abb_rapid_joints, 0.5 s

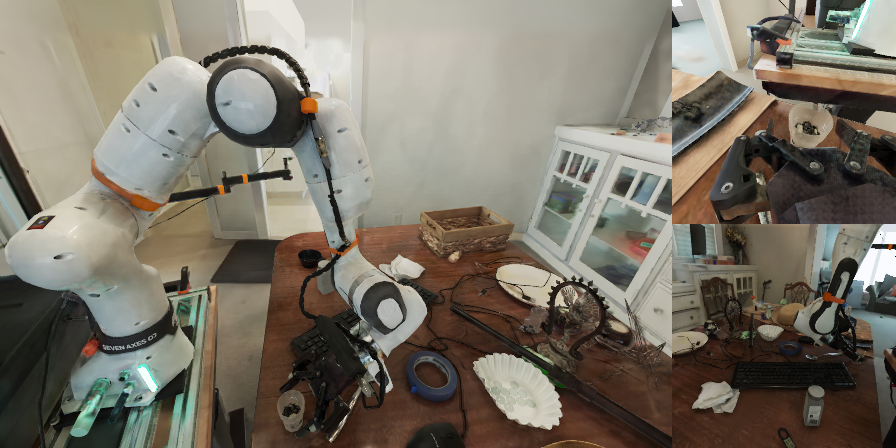R joints -8 43 -8 -121 -18 105 -13, 245 -173 38, -88 -15 -45, -18 98 3, 88. Camera 238 -499 609, 28 85 -45, 95 -32 -1
MoveAbsJ [-7.7,42.7,-7.9,-121.5,-18.3,104.8,-13.2], vmax, fine, tool0;
g_MoveTo 88.3;

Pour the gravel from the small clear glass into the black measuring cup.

MoveAbsJ [-7.6,41.5,-8.1,-124.0,-18.6,108.0,-11.7], vmax, fine, tool0;
g_MoveTo 24.5;
